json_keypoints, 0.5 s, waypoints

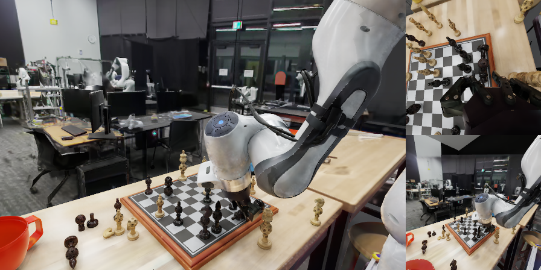R 367 -8 46, 15 -50 -85, -97 8 -21, 49. Camera 28 472 418, 72 -65 -25, -66 -75 5
{"arm": {"points": [349.1, 52.8, 147.8, 400.6, -10.5, 53.2, 332.9, -5.1, 38.3]}}

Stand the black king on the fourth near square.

{"arm": {"points": [352.3, 52.3, 144.3, 403.2, -11.0, 49.4, 335.8, -5.4, 34.8]}}
